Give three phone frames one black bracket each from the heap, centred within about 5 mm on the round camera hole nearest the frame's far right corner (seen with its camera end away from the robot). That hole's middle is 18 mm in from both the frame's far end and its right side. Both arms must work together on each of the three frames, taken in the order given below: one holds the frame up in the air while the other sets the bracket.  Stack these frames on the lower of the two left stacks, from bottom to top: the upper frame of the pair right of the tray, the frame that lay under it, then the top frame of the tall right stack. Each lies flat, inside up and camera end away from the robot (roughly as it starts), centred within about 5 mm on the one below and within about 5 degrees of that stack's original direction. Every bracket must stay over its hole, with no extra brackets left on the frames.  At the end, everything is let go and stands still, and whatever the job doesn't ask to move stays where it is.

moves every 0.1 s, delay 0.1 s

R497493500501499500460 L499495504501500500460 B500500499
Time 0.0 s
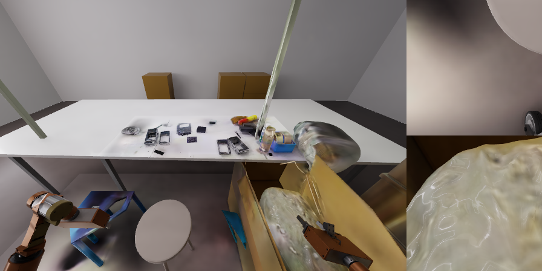C534 R618654317499543590595528488084e616632167 L392660313500599515600500499084e382646243 E500535

R495486499503499501460 L496490508501498500460
R490469499508496502460 L493478518503496501460
R484455498512493503474 L491467527506495501465
R480445498518490504491 L489457534509493501483
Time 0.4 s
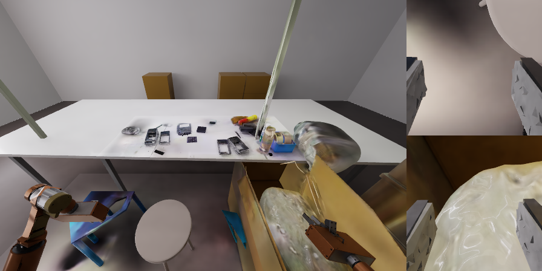C534 R614644318493534594595532495029e623630166 L390652318499598518600500502025e382643250 E500535

R477439498522488505500 L487452538511491502495
R478439497523486506500 L487450540513490502500
R477439497525485506500 L487449540514490502500
R478438498525486505500 L487450539513490502500
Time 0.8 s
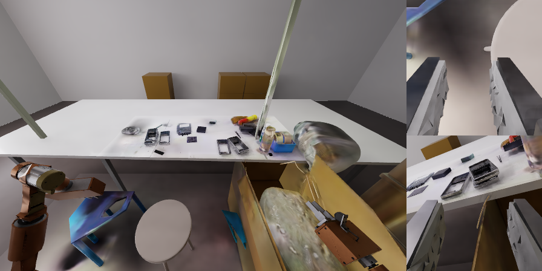C535 R604619317476504597590537521024e650622167 L386635332494595532599501514015e383638266 E500535

R477437498524486505500 L487451539512490502500e505476540
R479443499520489504500 L489459532509493502500e505478534
R482450499516491503500 L491466526506495501500
R487464499510494503500e513499528 L493476519504496500500
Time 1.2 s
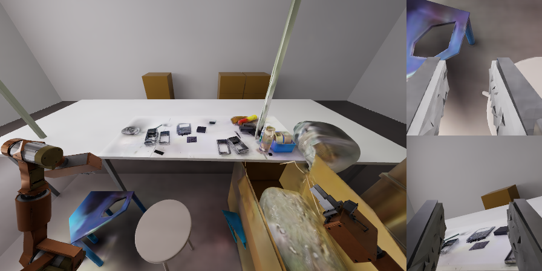C535 R594591316457468584579531552024e679614189 L381612349486587547596501527015e384627284 E500535

R492476499506497501500 L495483513503498500500
R495485499504499501500 L496490508
R497490500 L497494506501499500500
R499494500 L498496504
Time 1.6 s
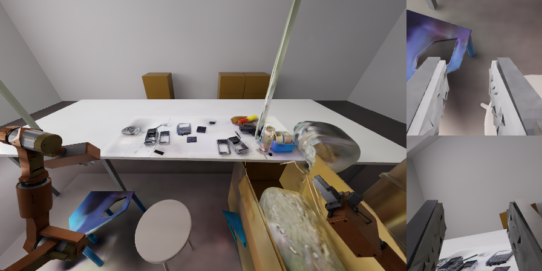C535 R590582316454460579576528559024e681614196 L379605354484585550595500530015e383622290 E500535

R500496500501500501500 L498498502
R500498500e503498504 L498500501
L498501500
hold
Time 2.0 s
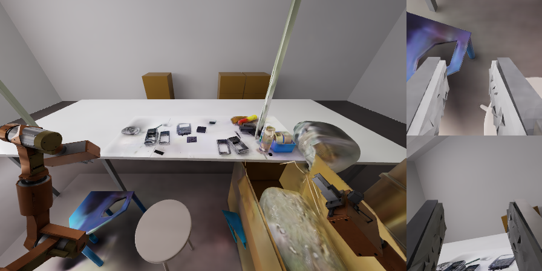C535 R589580316454458578576528559024e681615198 L379604355484585550595500530015e383621291 E500535

hold
R502502501500500499500e503497500
R506507505499500496500e509491501
R513512511497501491500e514484501
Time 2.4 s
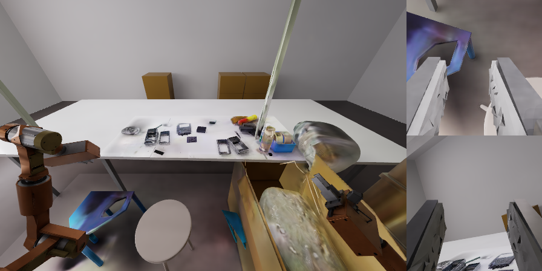C535 R590581316453459578576527559024e683613198 L379604355484585550595500531015e383621291 E500535

R520517516495502487500e520476503
R526521521495503484500e525469506
R534524526494503481500e528462509
R541523531492503478500e530453513
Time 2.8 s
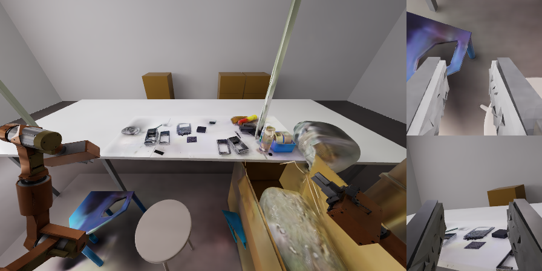C535 R599589324449476582582515555024e692602200 L379604355484585550595500531015e383621291 E500535

R547520535492504476500e531446518
R552513539492505474500e530440525
R553505544492506473500e527435532
R551495549493506474500e521433540
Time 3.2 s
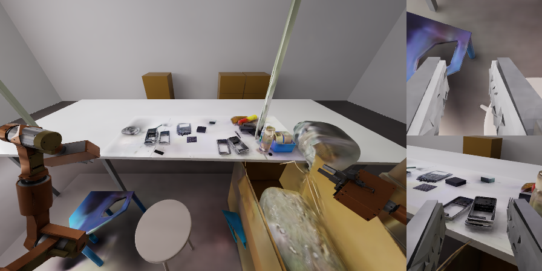C535 R621596341452505587587490549024e704578210 L379604355484585550595500531015e383621291 E500535

R545484554493506474500e515428549
R535474559495506474500e506429558
R519465563497506477500e497432567
R500460566498505479500e486438574
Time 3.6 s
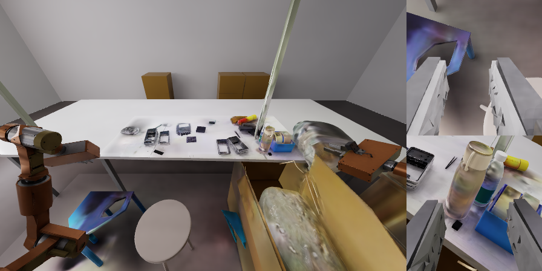C535 R640587365468529590582462542024e709549232 L379604355484585550595500531015e383621291 E500535

R479457566498505482500e474446580
R457458565499504486500e463455585
R436463560500503489500e452467586
R418473552500503493500e442480586
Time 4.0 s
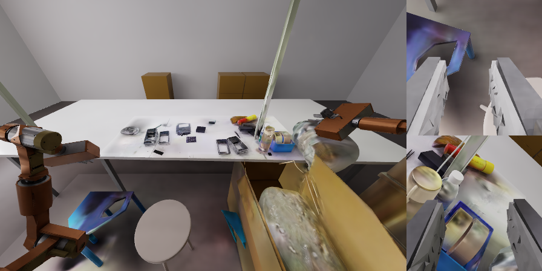C535 R629567394484537592574443536024e696528266 L379604355484585550595500531015e383621290 E500535

R402483541499502498500e433493583
R395495529497502502500e426506576
R388507517494502504500e420518569
R387517504492502507500e416528560
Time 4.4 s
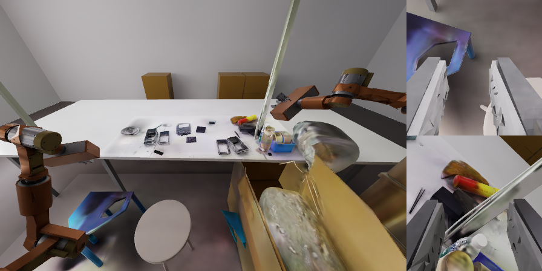C534 R588560411490539591575443533024e668526299 L379604355484585550595500531015e383621290 E500535

R390528491489503509500e415537548
R396536479487503510500e415543537
R405541470485504510500e419546525
R414545462483505510500e421547515
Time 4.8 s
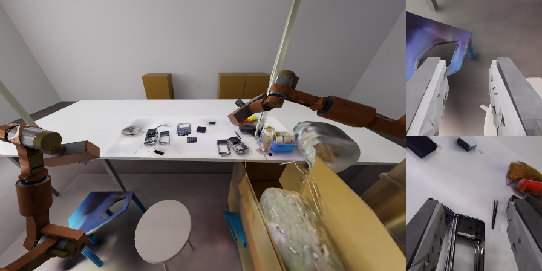C534 R548569408489550586583457536024e636538318 L379604355484585550595500531015e383621290 E500535

R422545455481505509500e426547506
R432544451480505508500e432545498
R442542449481505507500e441541492
R451538450482504506500e448536488
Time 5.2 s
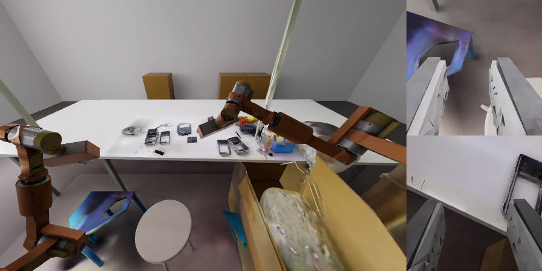C534 R512590387487572568592482536024e602560321 L379604355484585550595500531015e383621290 E500535

R459534452483503505500e456532486
R468527458485503503500e463526486
R476521466488502502500e471519488
R483515475491501502500e480513491
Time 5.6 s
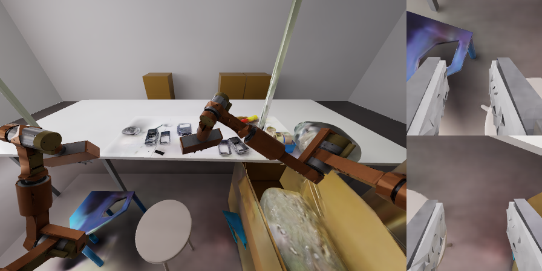C534 R496602368486585550594497533024e584572316 L379604355484585550595500531015e383621290 E500535

R490508485495501501500e488508494
R496503494e495502498
R499501499
hold
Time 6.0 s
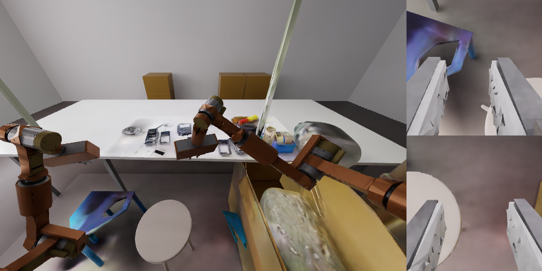C534 R493605363485588545595500531024e579575314 L379604355484585550595500531015e383621291 E500535

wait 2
B505501497
B510502494
B515503492
B518503491
B518504490
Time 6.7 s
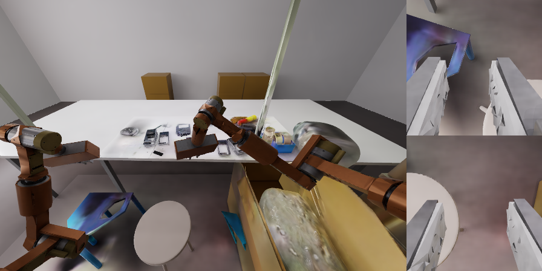C535 R492605363485588545595500532024e578576314 L378605354484585550595500531015e382622290 E500535

B518504490
B518504490
B518504489
B518504489
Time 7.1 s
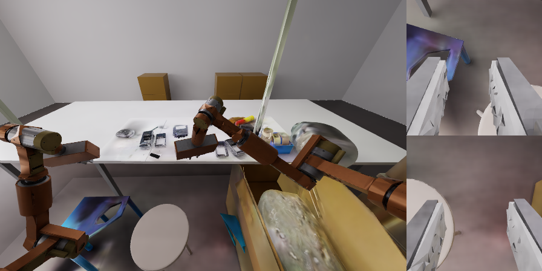C535 R488608359485588545595500531024e574578310 L374607352484585550595500531015e378624287 E500535

B518504490
B518504490
B518504490
B519505490
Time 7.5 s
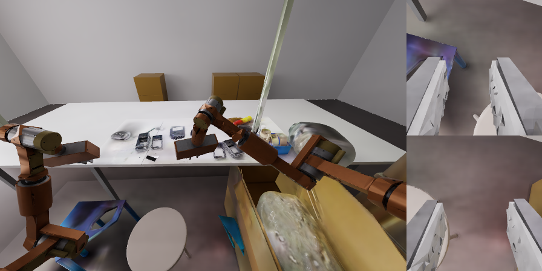C535 R489608361485588545595500532024e575578313 L374607353484585550595500531015e379624288 E500535

B519505490
B519505490
B518504490
B518504489
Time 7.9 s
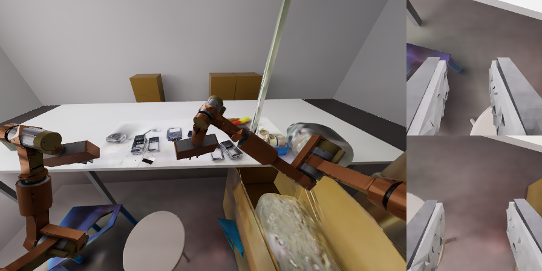C535 R490608356486588545595500530024e576578306 L376607349484585550595500530015e380624284 E500535

B518504489
B518504489
B518504490
B518504490
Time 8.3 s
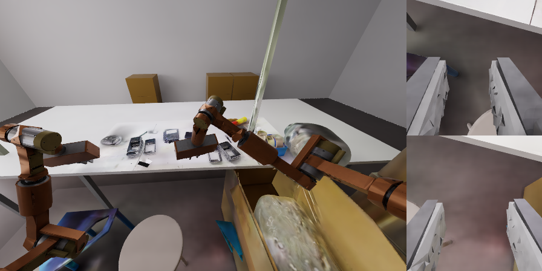C535 R493611362485588545595500531024e579581314 L378610354484585550595500531015e383627290 E500535

B518505490
B518505490
B519505490
B519504490
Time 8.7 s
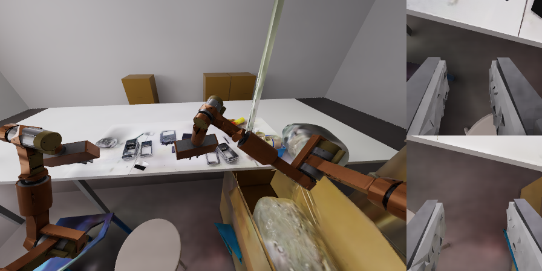C535 R491606362485588545595500531024e577576313 L376606355484585550595500531015e381623290 E500535

B519504490
B518504490
B518504489
B518504489
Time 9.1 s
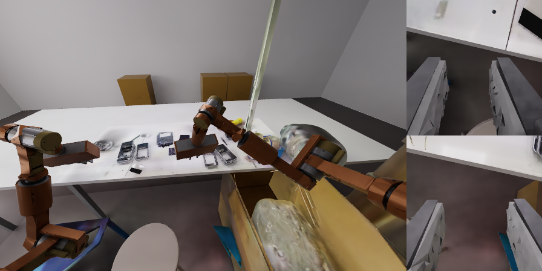C535 R488608367485588545595500531024e574578318 L373607360484585550595500530015e378624295 E500535

B518504490
B518504490
B518505490
B518505490
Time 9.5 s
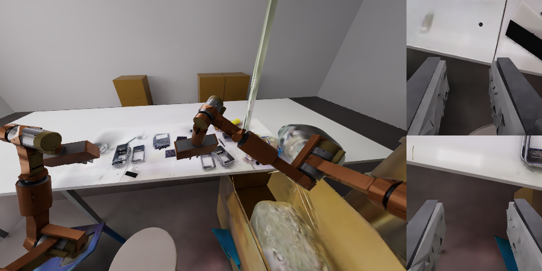C535 R488608366485588545595500532024e574578318 L373607357483585550595500532015e379624292 E500535

B518505490
B518504490
B518504490
B518504490
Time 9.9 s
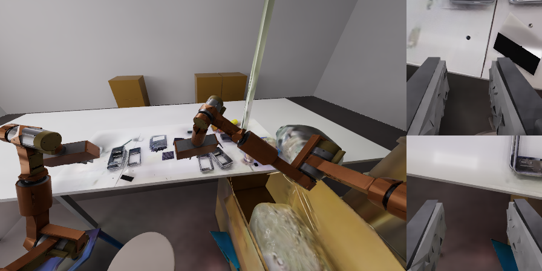C535 R484606361486588545595500531024e570576311 L370605354484585550595500530015e374622289 E500535

B518504489
B518504489
B518504489
B518505490
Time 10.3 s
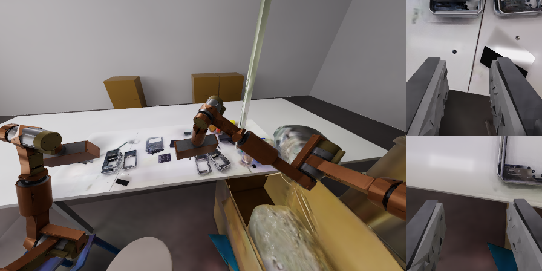C535 R489606360485588545595500532024e575576312 L375605351484585550595500531015e380622287 E500535

B518505490
B518505490
B518504490
B518504490
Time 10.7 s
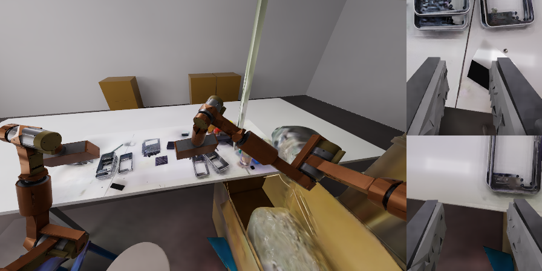C534 R483608361485588545595500531024e569578312 L369607354484585550595500530015e373624290 E500535

B518504490
B519504490
B519504490
B519504489
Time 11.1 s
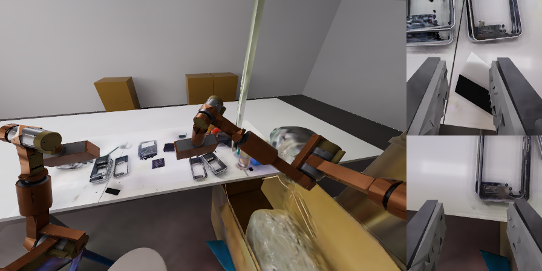C534 R487604360485588545595500531024e573575310 L373604353484585550595500530015e377621288 E500535

B518504490
B518503490
B518503490
B518503490
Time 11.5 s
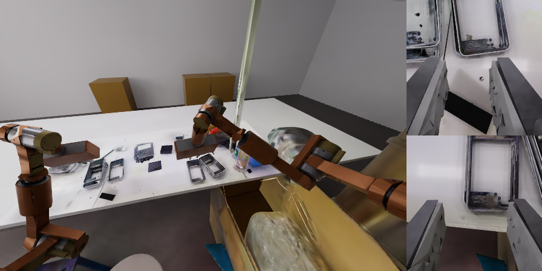C535 R489608363485588545595500531024e575578314 L375607355484585550595500531015e380624290 E500535

B519503489
B519503489
B519503490
B519502490
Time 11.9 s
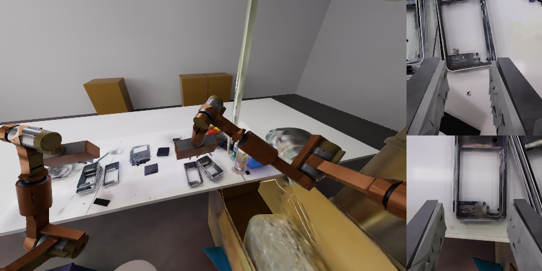C535 R487612359486588545595500531024e573582309 L373611352484585550595500530014e377628287 E500535

B518502490
B518502490
B518503489
B518503490
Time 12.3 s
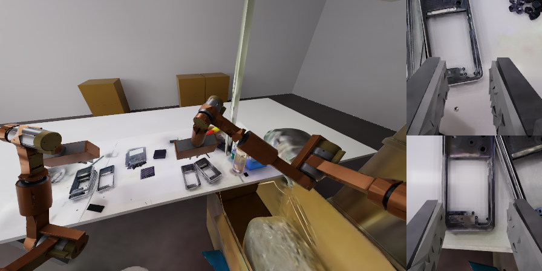C535 R489606362485588545595500532024e575577313 L375606354484585550595500531014e379623289 E500535

B519503490
B519503490
B519502490
B519502490
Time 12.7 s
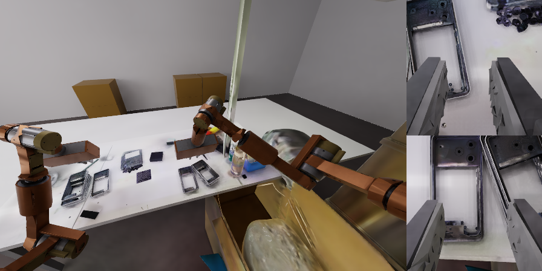C534 R495605365486588545596500530024e580575314 L380604359485585551596500529014e384621294 E500535

B514501492
B509501495
hold
hold
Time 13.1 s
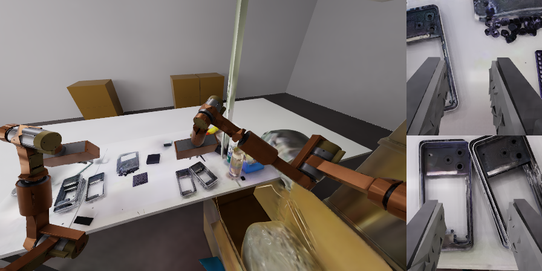C535 R489607361485588545595500532024e576577312 L375606352484585550595500531014e380623287 E500535

hold
hold
R498508500 L501504503
R497515501501500500500 L502509506498501500500
R495533503504499501500 L504518511493506500500
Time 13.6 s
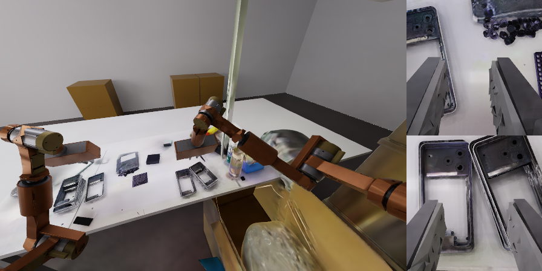C535 R489609361485588545595500532024e576579312 L375608353484585550595500531014e380624287 E500535

R492549504507498502500 L506526515490509500500
R492553503506498502500 L507533519486513500500
R493551503506499502500 L509536522483517499500
R496539502503500501500 L509537522481518499500
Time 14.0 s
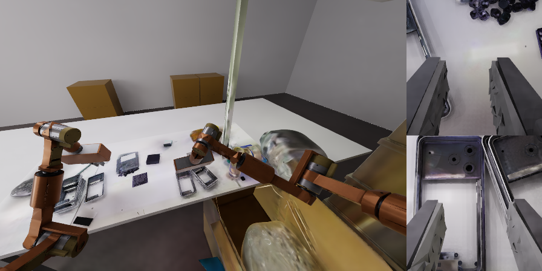C535 R484628362480583552594500535024e578590308 L378620360491593535599504514014e380622288 E500535

R499527500 L509537522480518499500
R499516500 L509541523481517499500
R500511500 L508544524482517499500
R500507500 L507539520489511499500
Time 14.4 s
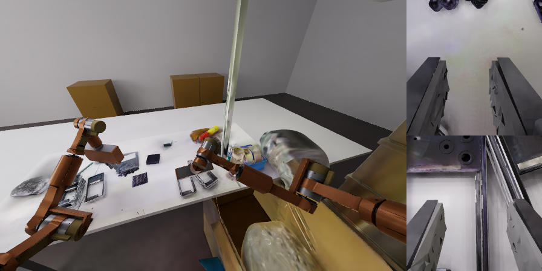C535 R485639363481582554594500534024e579596305 L382638370499600508599502485014e379615295 E500535

R500504500 L506533515495504500500
L503527508
L501519504
L500513501
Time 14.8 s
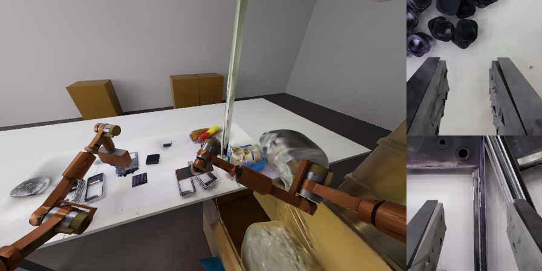C535 R485640363481582554594500534024e579596305 L384652375500600500597500478014e381612298 E500535

L500509500
L500506499
L500504499
hold
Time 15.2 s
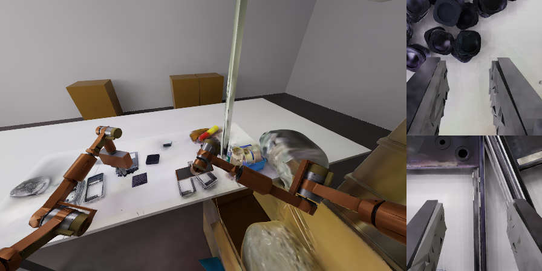C535 R485640363481582554594500534024e579597305 L384655376499600500597501478014e381613297 E500535

hold
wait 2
R502507498 L499503500
R504514497499500500500 L499506501
R506525495497500499500 L499508500
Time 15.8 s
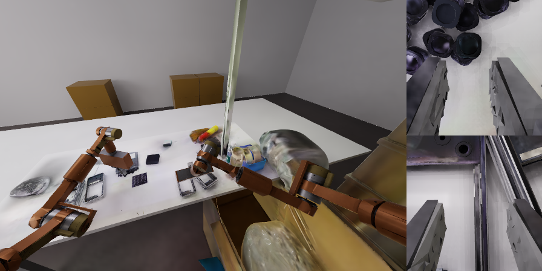C535 R485642362480582553594500534024e580598304 L384656376499600500597501478014e381613297 E500535

R507534494495500498500 L499509500
R505530495497500499500 L500508500
R501521498 L500507500
R501514499 L500505500
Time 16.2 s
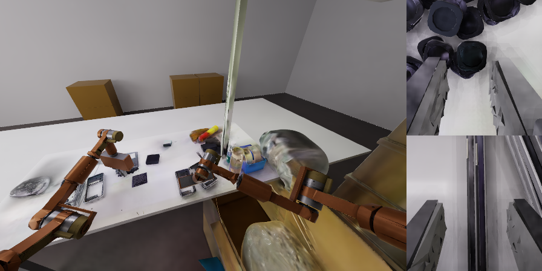C535 R486654360481585550594501534024e581602302 L384659376499600500597501478014e381614296 E500535

R501509500 L500504499
R500506500 L500502500
R500504500 L500502500
R500501500500499500476 L500501500500501499492
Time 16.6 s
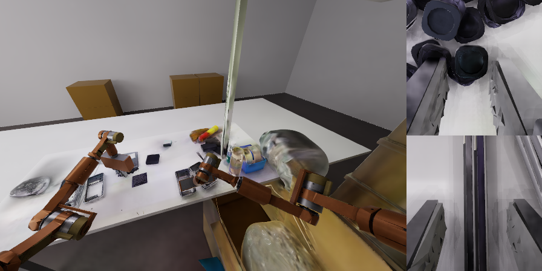C535 R487658360481585550594501534024e581604301 L384661376499600500597501478014e381614296 E500535

R500500500500499500476 L500500500500501499492
hold
hold
hold
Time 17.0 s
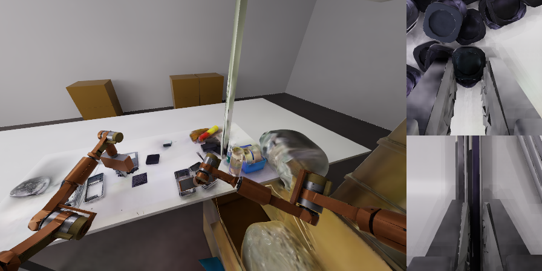C535 R487658360481585550594501535004e581604301 L383661376500600500597500477009e381614296 E500535

R497500498 L500494500
R494500495 L500487500
R493500494 L505473498500495500500
R492499494 L510462496501490500500
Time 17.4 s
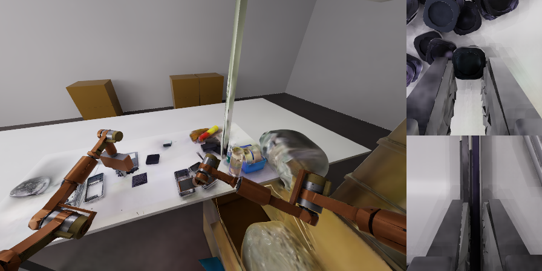C535 R486658360481585550594501535004e581604301 L384657375500600499598500478009e382614297 E500535

R495493496 L519463492501482500500
R499488499 L527467489500475500500
R490484496 L532472488500473500500
R480480493 L532476487500473500500
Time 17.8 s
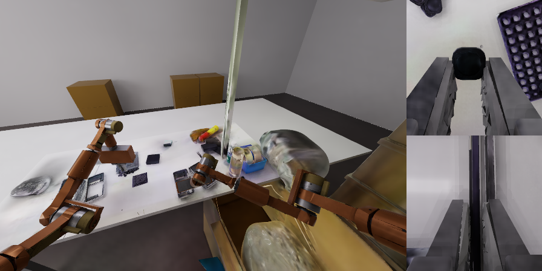C535 R484656357482585550594500535004e578603301 L393642371499600499599501510009e389612299 E500535

R463480487500494500497 L535478485500474500500
R450481482500487500497 L538478484501473499500
R445483480500483500497 L544478482501481499500
R445485480500481500497 L549478480500490500500
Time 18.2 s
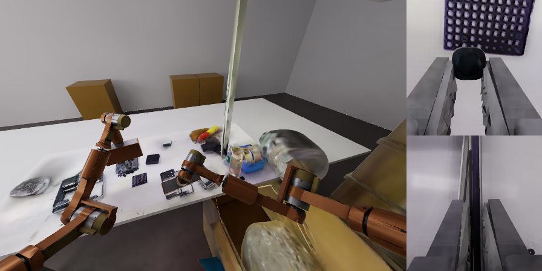C535 R467648351476585547588499547004e567597300 L408633364500600500587500549009e404613299 E500535

R454488482500484501497 L541489483500496500500
R463491486500489501497 L531501487
R474494490500493500497 L516510493
R484495494500496500497 L505515498
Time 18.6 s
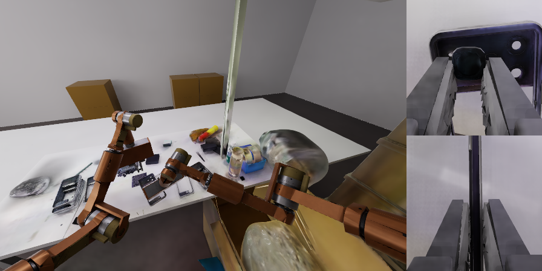C535 R449644345466585541576499565004e556592297 L424629358500600500584500554009e416613297 E500535

R488496495 L500513499
R492498497500499500497 L500509499
R495499498 L500506500
R497499499e499493503 L500504500
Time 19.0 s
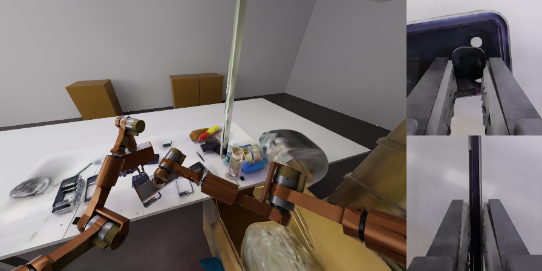C535 R444642343465585539574499567004e552589295 L424634358499600500584500554009e416616295 E500535

Re500494503
hold
hold
hold
